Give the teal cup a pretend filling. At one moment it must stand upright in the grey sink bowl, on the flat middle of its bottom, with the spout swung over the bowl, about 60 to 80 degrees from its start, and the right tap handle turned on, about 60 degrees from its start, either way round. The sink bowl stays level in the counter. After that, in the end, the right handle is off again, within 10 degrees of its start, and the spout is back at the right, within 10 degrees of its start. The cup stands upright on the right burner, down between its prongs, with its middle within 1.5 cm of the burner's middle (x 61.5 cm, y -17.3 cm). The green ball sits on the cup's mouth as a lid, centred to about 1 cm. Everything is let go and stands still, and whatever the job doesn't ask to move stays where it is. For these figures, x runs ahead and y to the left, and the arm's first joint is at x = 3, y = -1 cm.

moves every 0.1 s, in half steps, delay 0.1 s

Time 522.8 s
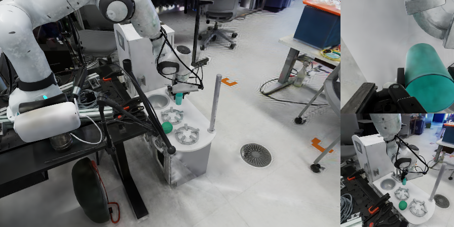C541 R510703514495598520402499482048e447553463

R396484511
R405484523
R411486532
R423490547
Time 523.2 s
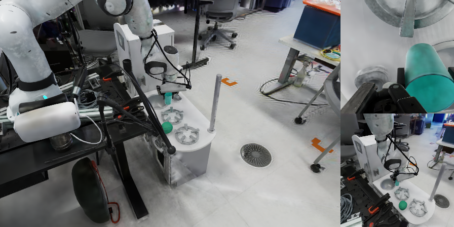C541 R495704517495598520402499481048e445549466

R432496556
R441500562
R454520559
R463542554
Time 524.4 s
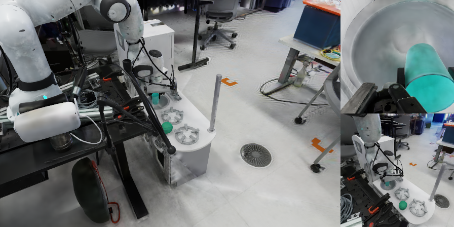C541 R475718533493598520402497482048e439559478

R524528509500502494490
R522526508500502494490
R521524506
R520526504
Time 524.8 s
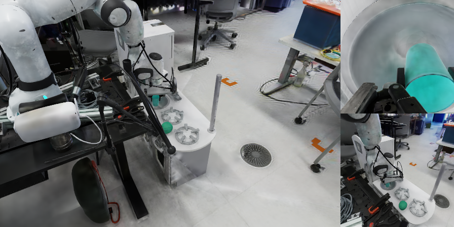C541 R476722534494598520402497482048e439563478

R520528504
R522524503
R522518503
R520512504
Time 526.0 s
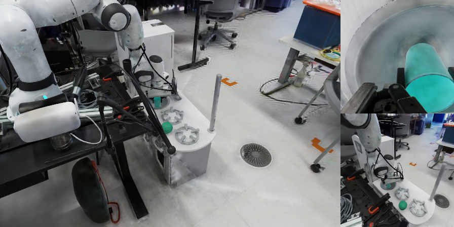C541 R478726534496598520401500484048e437568480

hold
hold
hold
hold
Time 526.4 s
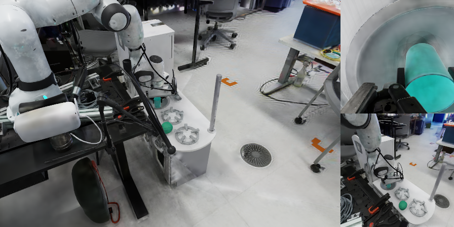C541 R478726534497598520401500483048e437568480

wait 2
R499506498
R499514498
R499522498
R500528500
R503524501
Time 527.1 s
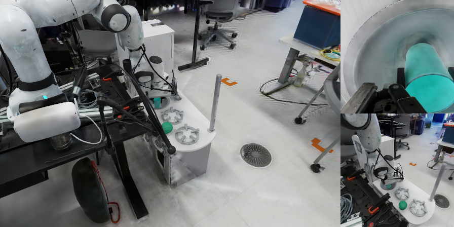C541 R478727534496598520402500483048e437569480

R503516501
R505510503
R503506503
R503504503502500499534
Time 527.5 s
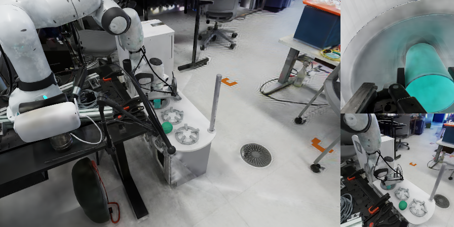C541 R478729534496598520401500483048e437572480

R503504501501500502534
R501502502501500502534
R501502502501500502527
R498502501501500502517
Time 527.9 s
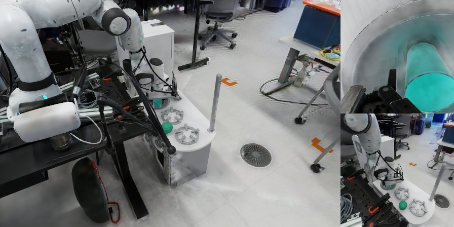C541 R479730534497598520401500483069e437572480

R498500501501500502508
hold
R496498501
R496498501
R496498501
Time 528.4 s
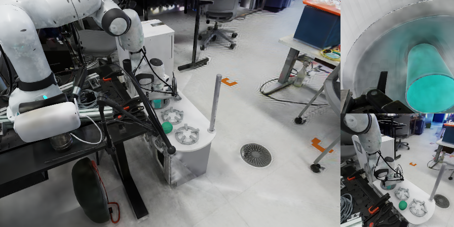C541 R479730534497598520401500483082e437572479

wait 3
R498478494
R501458489
R503418482
R501382472
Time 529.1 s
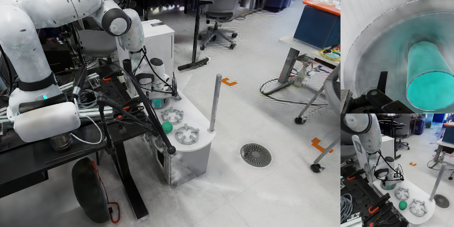C541 R479729534496598521401500483082e438570479

R504352467499506504494
R505334465501516510494
R504326463503524516488
R504326463504532520493
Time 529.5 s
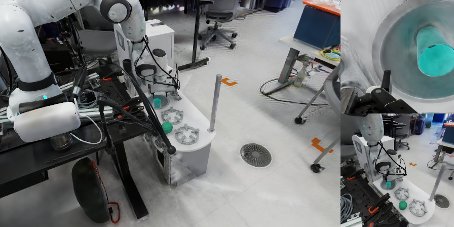C541 R484712533496597523401499486075e440556475

R504328463505536522487
R505332465505538522493
R515346470505540522485
R528360476506542523490
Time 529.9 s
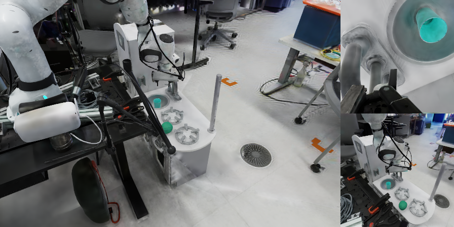C541 R490689531491595529400491500062e441538467

R544408487502532518492
R558452497499522511500
R566488508498514507500
R569524517497510503500
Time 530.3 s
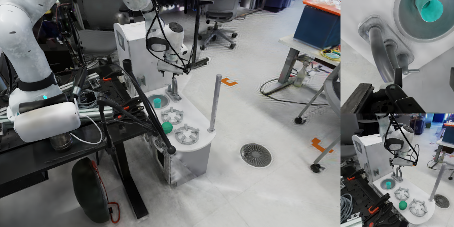C541 R498674529488594533402483512053e440530462

R574550526496508501500
R556552521494506502500
R533566523494506500500
R516572524494506500500
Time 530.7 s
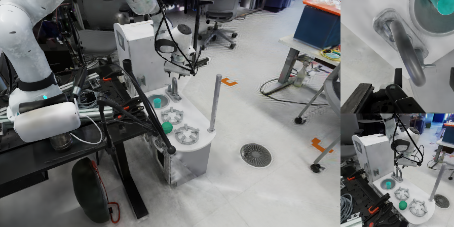C541 R506678531487593534403482513053e442537463

R506566523494506500483
R502560518493506498483
R491542511492518503479
R480524504491530505489
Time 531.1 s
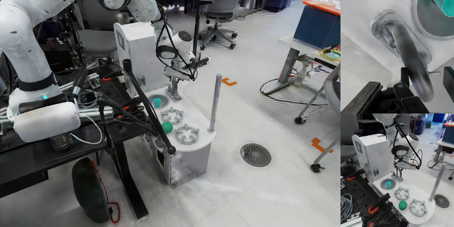C541 R505686534485593534403480513038e444544466

R472512505490542508493
R462504506488548508500
R454502509487550511500
R451498510487552511500
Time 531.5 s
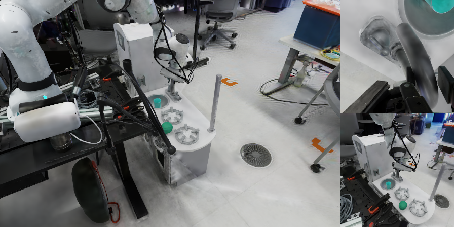C541 R501689536485593534408474529029e443546468

R454492513487552511500
R456488515487554511500
R463486516487550511500
R470486516486548509500
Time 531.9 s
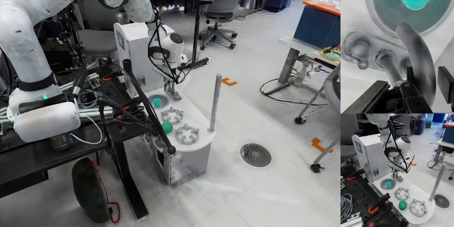C541 R494690541484593535419468549029e440545472

R481486506489536504500
R491488497492524501500
R496488489493516498500
R501488483492514496500
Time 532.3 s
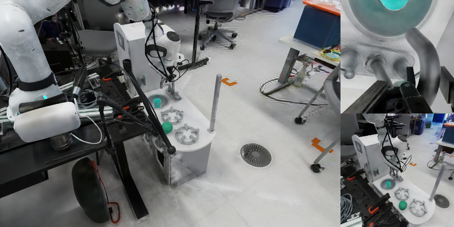C541 R491690545485593534427466559029e438544475

R501488483492512496518
R499488484494510496518
R496488489495508497516
R496492493497506497506
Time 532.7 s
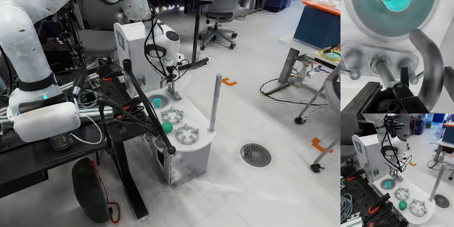C541 R491689543487593533429468563044e437543476

R496496495
hold
hold
R503504501
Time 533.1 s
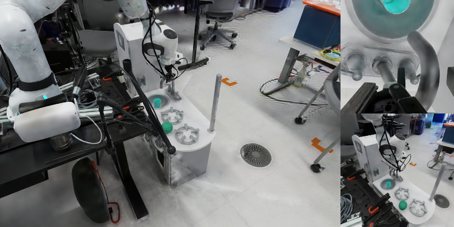C541 R491688542489594532430469565047e436541477

R503502503
R503502503
R503502503
R505482496
R508462491
R514444478501496502500
R515434468501496502500
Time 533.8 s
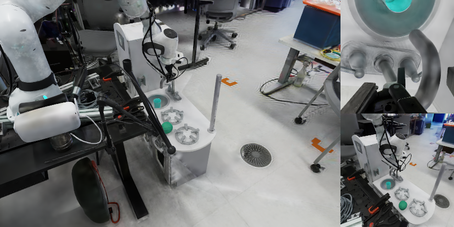C541 R492687542490594532430470565047e436540476

R515446457506480498500
R514464453509466495500
R516484448512454492500
R519500449513450489500
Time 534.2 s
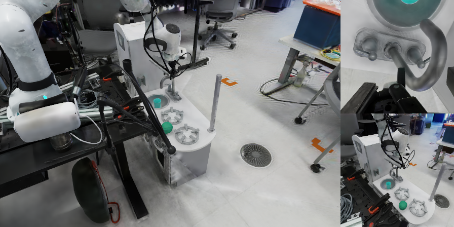C541 R496680538492594533426472562047e436534473

R521510455513446487500
R525514460515446487500
R525524473514444485500
R525534481514444485500
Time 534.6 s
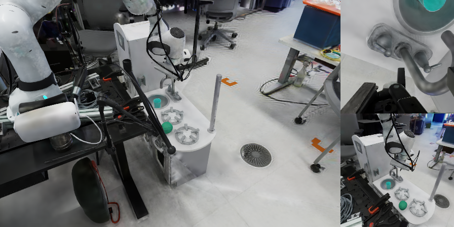C541 R501680529491593536411476540047e441535465

R527544493516446484500
R532550502517446482500
R537556509519448481500
R540560512518448479500
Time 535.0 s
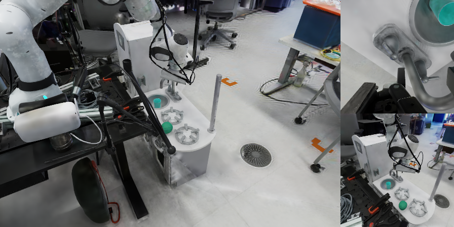C541 R503683526489592538404481519047e445538460

R541564516520448478495
R542566518520450478495
R537552517516464484500
R535548516515468487500
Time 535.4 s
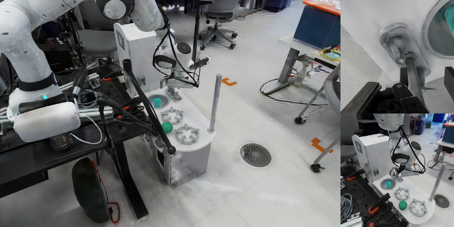C541 R507692526488590542401491492042e449548455

R533542516515468487500
R531538517515470487500
R528534514513474489500
R525530511512476492500
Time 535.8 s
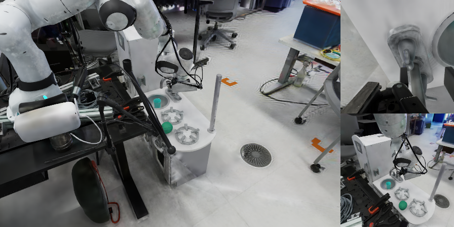C541 R509697527489589544402498479042e451555454

R524528509510478492500
R522526508511478494500
R522526508511478494500
R520524508511480494500
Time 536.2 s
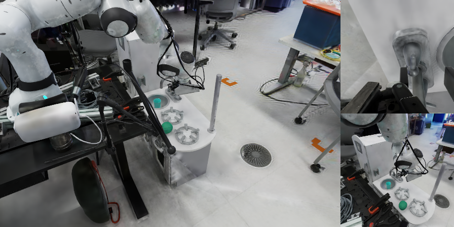C541 R511700528488588546404502471042e451560453

R519520506509484495500
R516514503508488497500
R512510504506490498500
R511506503506492500500
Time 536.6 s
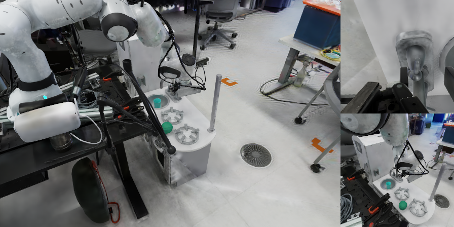C541 R512702528488588547406505467042e451563452

R509506503504492501500
R509506501504492501500
R509506501504494501500
R506506500
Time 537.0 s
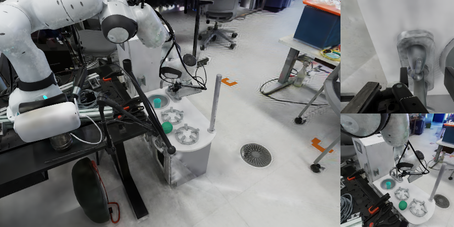C541 R512702528487587547407505465042e452564452

R504504501
hold
hold
R497498503
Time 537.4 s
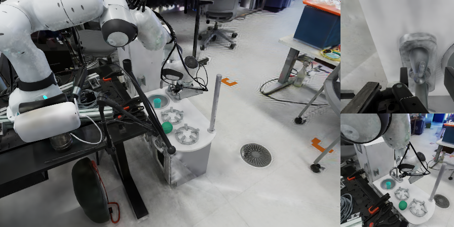C541 R514703528486586548407506464042e452566450

hold
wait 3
R495512504498502501500
R493526511498504501500
R492536515497506503500
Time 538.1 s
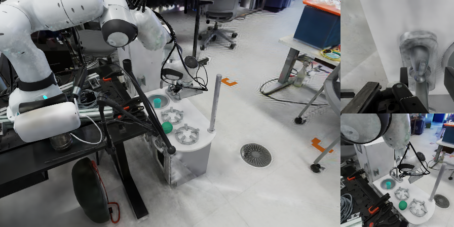C541 R513703529486586549407506464042e452567451

R497542518497508503500
R502540518498508501500
R505536515498508501500
R509526509498506501490
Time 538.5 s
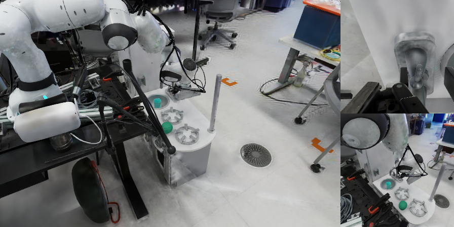C541 R511708531485586549407505463042e451571452

R512518504497506499490
R513510502497506499492
R511506501496506501500
R510504499496506501500
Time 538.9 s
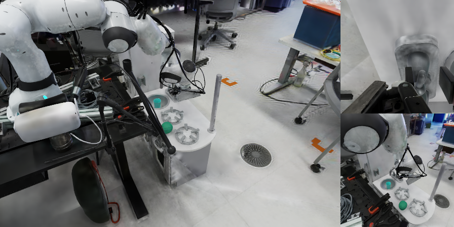C541 R511710532486586549407505464032e450573453

R508506499496506501500
R504506499
R502504499
hold
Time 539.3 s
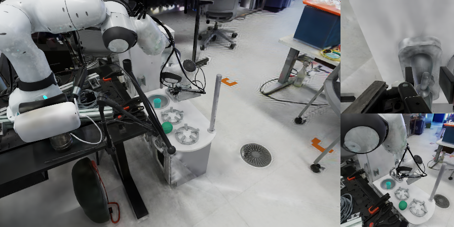C541 R512710532486587548406505465032e450574454

hold
R500500500500500500491
R500500500500500500491
R498500501500500500494
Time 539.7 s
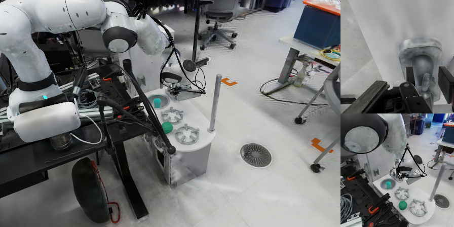C541 R512711532487587548406504466027e450574455

hold
hold
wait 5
R500498500500500500475
R500498500500500500475
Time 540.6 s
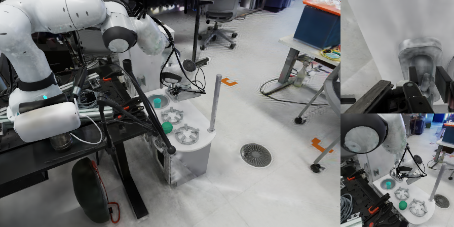C541 R512711532487587548406504466024e450574455

R500498500500500500478
R500498500500500500488
R500498500500500500492
R500498500500500500492
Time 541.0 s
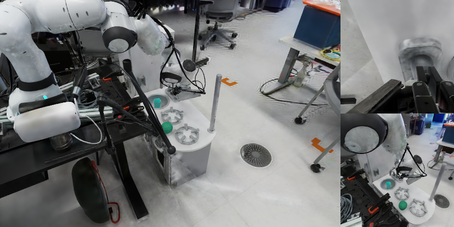C541 R512711532487587548406504466008e450574455

R500498500500500500492
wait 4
R497500499498512507492
R493500498496526514492
R491500497494536521492
R488500496493542523492
R488500496493544523492
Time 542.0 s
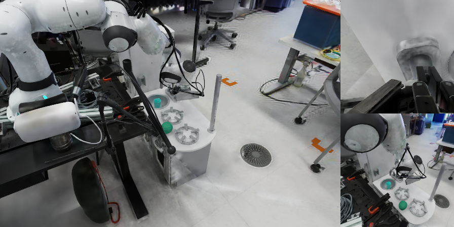C541 R512711532486586548403499475008e450574455

R488500496491546524492
R486500496491546524492
R487500498491546524492
R487500498491548524492
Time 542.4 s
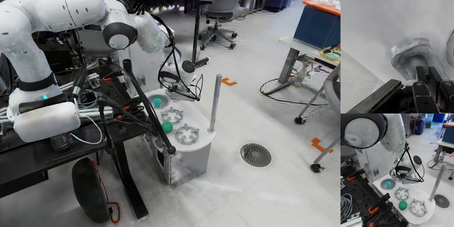C541 R510711532486586549401484499008e450572457

R487502498491548524492
R487502498491548524492
R487502500489546523492
R487502500489546523492
